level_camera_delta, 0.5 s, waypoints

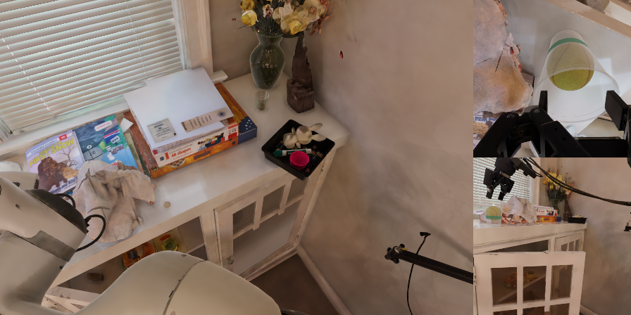R -447 644 284, -32 91 24, -61 0 -80, 63. Camera 1153, 1 78 62, 100 -1 0

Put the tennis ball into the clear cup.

R501501501500500500510
